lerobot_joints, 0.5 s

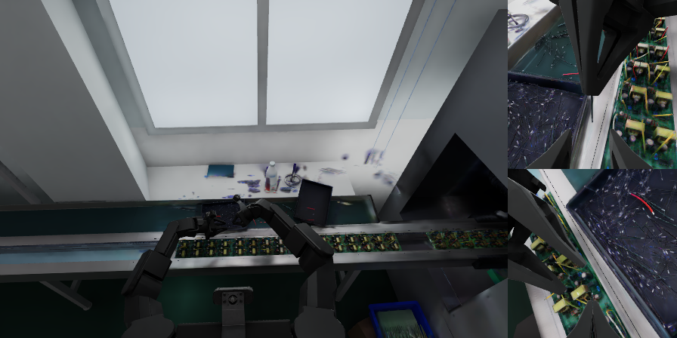R joints -59 13 62 -54 -81 24 60, 551 32 104, 2 71 -70, 77 -46 -44, 0. L joints 44 -25 -38 58 38 -60 -21, 540 81 92, 25 -87 -43, -96 -27 -1, 29. Camera -109 -54 1141, 70 -1 -72, -3 -100 -2
{"right_j1.pos": -58.8, "right_j2.pos": 13.2, "right_j3.pos": 62.1, "right_j4.pos": -54.3, "right_j5.pos": -81.5, "right_j6.pos": 24.2, "right_j7.pos": 59.7, "right_grip.pos": 0, "left_j1.pos": 44.2, "left_j2.pos": -24.7, "left_j3.pos": -37.7, "left_j4.pos": 58.0, "left_j5.pos": 37.6, "left_j6.pos": -59.6, "left_j7.pos": -20.8, "left_grip.pos": 29}

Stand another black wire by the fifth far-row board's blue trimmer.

{"right_j1.pos": -58.8, "right_j2.pos": 13.5, "right_j3.pos": 62.5, "right_j4.pos": -57.6, "right_j5.pos": -80.3, "right_j6.pos": 17.1, "right_j7.pos": 60.5, "right_grip.pos": 0, "left_j1.pos": 42.4, "left_j2.pos": -26.7, "left_j3.pos": -36.5, "left_j4.pos": 61.9, "left_j5.pos": 41.4, "left_j6.pos": -56.7, "left_j7.pos": -24.5, "left_grip.pos": 30}
